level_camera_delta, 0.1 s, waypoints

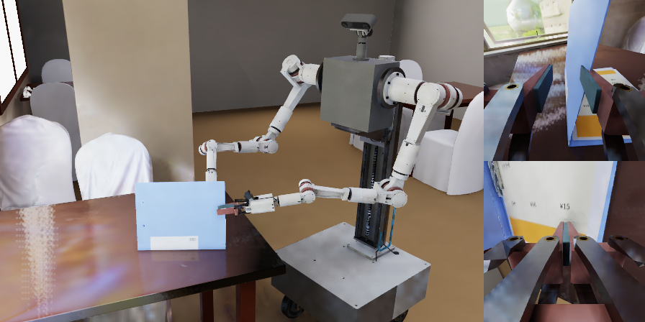R -128 840 1613, 1 81 -58, -2 58 81, 0. L -74 705 1422, -99 16 0, 1 11 99, 35. Base. Camera 864, 0 34 94, 100 0 0

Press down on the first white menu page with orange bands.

R500500500 L500504482520497500499 B500500500
